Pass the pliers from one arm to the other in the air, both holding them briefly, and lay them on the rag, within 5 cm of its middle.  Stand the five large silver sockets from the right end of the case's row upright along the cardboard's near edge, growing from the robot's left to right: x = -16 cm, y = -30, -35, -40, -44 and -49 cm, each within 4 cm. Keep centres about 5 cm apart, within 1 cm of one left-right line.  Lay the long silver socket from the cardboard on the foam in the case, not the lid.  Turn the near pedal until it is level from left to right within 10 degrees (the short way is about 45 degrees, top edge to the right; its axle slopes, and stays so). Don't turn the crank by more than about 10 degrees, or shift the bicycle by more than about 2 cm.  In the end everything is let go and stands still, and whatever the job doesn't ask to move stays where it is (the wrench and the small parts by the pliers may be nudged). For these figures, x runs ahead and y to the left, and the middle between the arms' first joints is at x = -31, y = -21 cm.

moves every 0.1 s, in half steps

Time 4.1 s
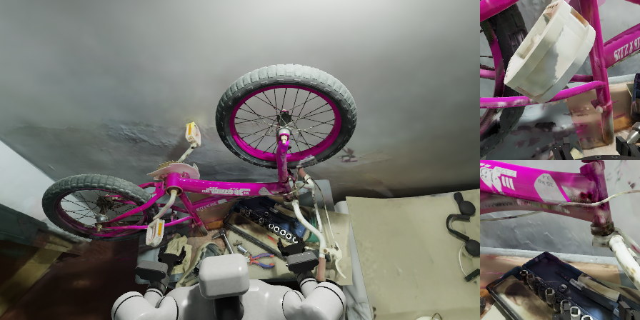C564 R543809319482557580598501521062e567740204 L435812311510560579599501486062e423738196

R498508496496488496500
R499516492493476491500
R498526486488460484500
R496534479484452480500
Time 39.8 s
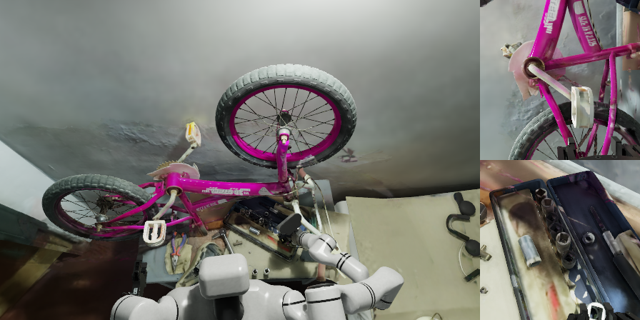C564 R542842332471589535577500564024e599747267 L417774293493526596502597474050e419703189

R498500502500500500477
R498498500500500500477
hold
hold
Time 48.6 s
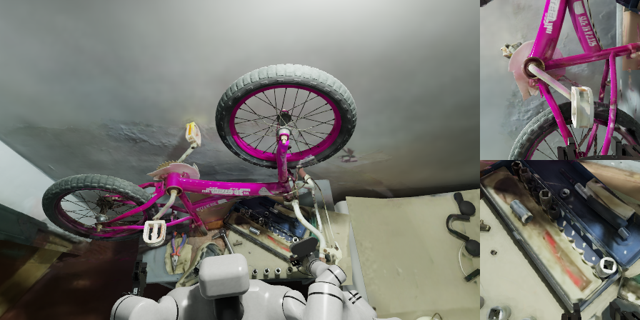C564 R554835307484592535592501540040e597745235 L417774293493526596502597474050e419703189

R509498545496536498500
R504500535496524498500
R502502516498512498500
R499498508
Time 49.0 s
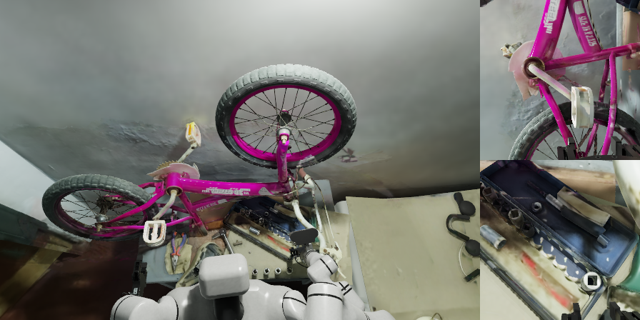C564 R556835314493593535598500521040e592754240 L417774293493526596502597474050e419703189

hold
hold
hold
R497504526
R494506552
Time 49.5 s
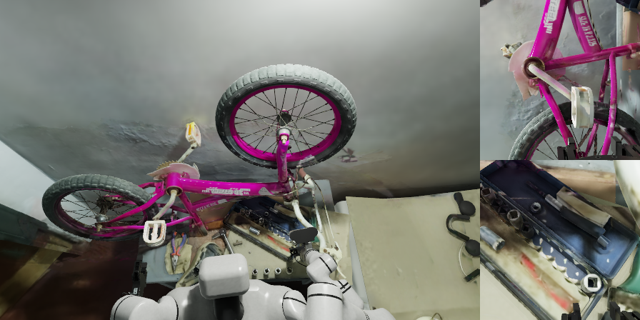C564 R556835317493593535598499521040e591755243 L417774293493526596502597474050e419703189

R491516557
R491526545
R493532523
R495532511
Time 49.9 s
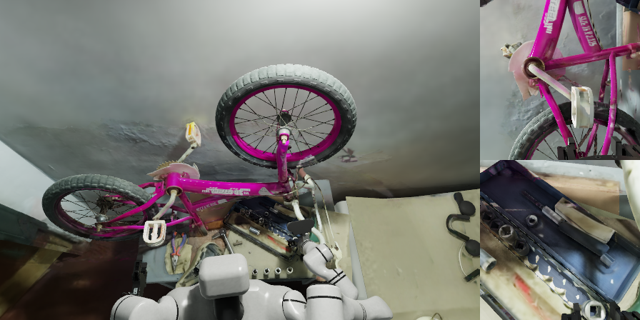C564 R555841324493593535598500521040e590758250 L417774293493526596502597474050e419703189

R498520502500500502460
R500506502500500500460
R500500500500500500473
R500500500500500500476
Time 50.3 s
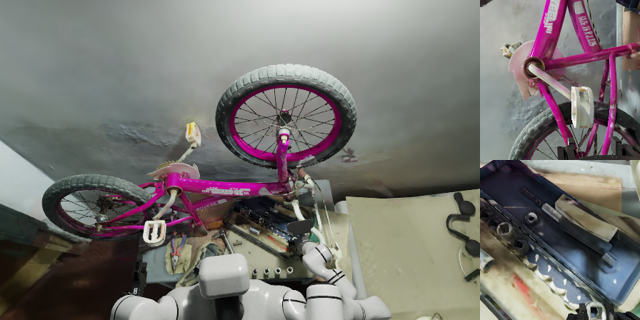C564 R555842324493593535598500521025e589758250 L417774293493526596502597474050e419703189

R500500500500500500476
R500500500500500500476
R500484500
R500468500
R491454491
R482448480
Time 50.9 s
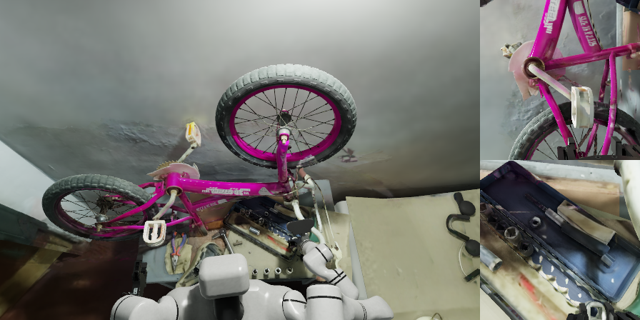C564 R554836323492593535598500521025e591756249 L417774293493526596502597474050e419703189

R488464460500476500490
R500482448500454500490
R521496438498440498490
R527500439500430498490
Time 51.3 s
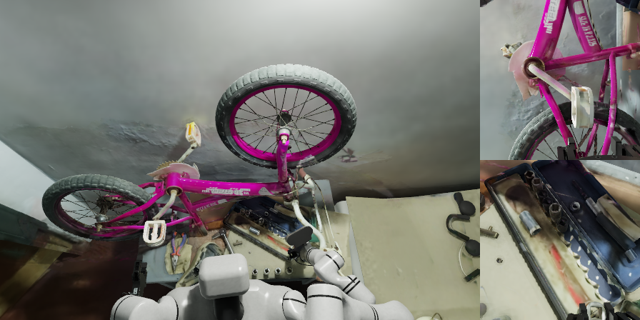C564 R552832312479593530583501555025e601744246 L417774293493526596502597474050e419703189

R535502438500428498490
R538502436500430498490
R534500448500436496490
R533498457500444496490
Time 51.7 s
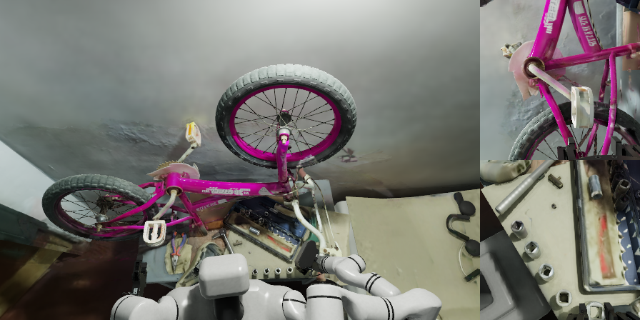C564 R556833299467593516545500589025e611725251 L417774293493526596502597474050e419703189

R523506472500456498490
R520518482500470498490
R509532493500484500490
R502542498
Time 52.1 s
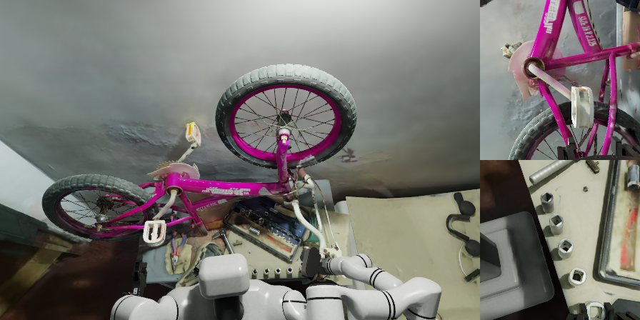C564 R559837295466594509527500596025e612722256 L417774293493526596502597474050e419703189

R496542502
R496540502
R498524504502498500516
R496508504502500500516
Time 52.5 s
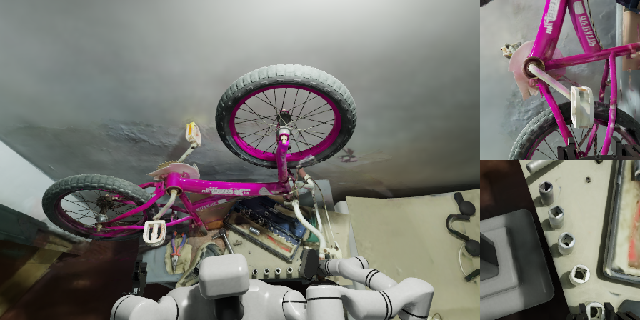C564 R559844295466593509526500596026e610727257 L417774293493526596502597474050e419703189

R498502502502500500514
hold
hold
hold
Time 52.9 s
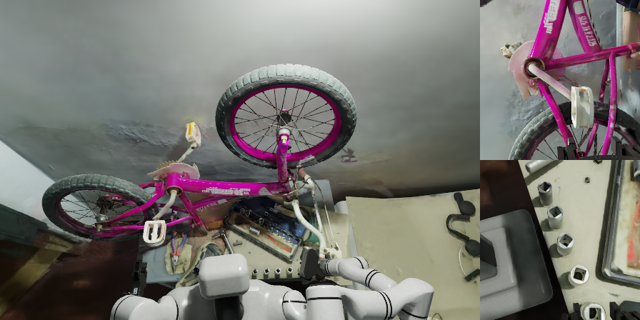C564 R559844295466593510526499596040e610727256 L417774293493526596502597474050e419703189

hold
R500476500
R500454500
R503436508
R505430513
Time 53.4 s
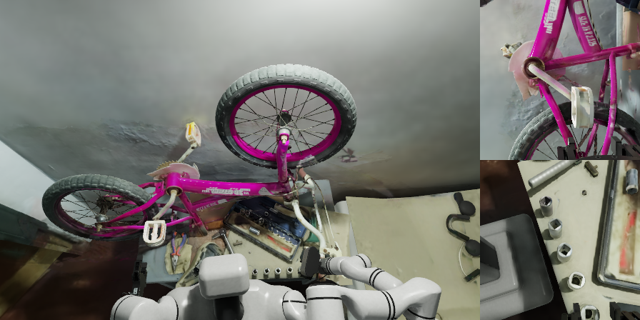C564 R558836295465593510527500596040e612721256 L417774293493526596502597474050e419703189

R504438515
R504450515
R505474507
R504492504
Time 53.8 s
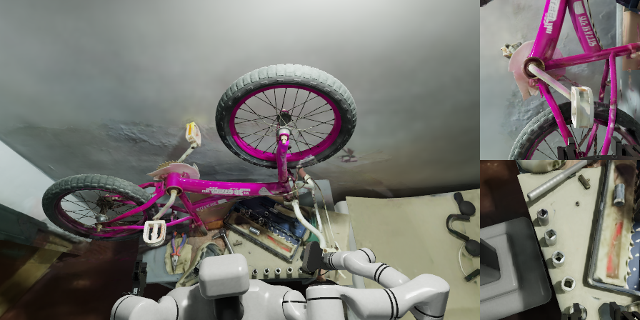C564 R559826298465593510527499596040e613713257 L417774293493526596502597474050e419703189

hold
hold
hold
hold
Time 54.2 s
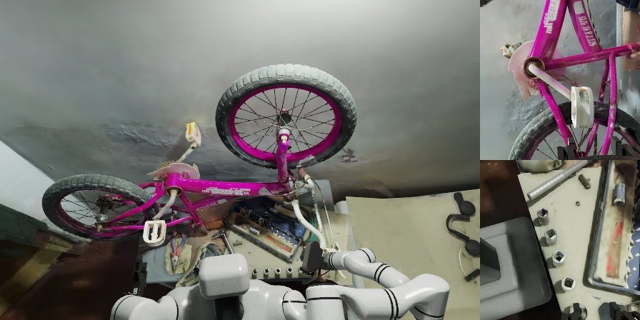C564 R559826298465593510527499596040e613713257 L417774293493526596502597474050e419703189

hold
hold
hold
hold
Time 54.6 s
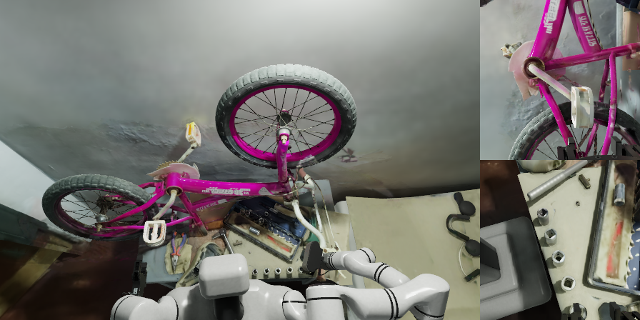C564 R559826298465593510526499596040e613713257 L417774293493526596502597474050e419703189

hold
hold
hold
hold
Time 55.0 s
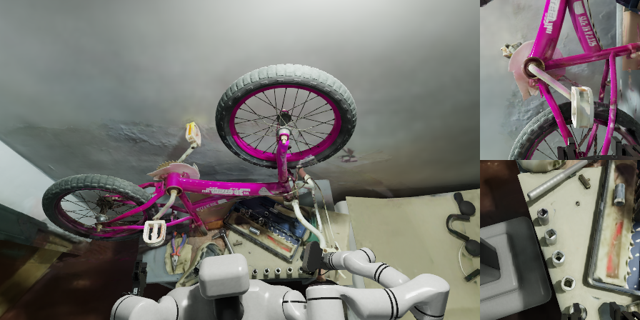C564 R559826298465593510526499596040e613713257 L417774293493526596502597474050e419703189

done
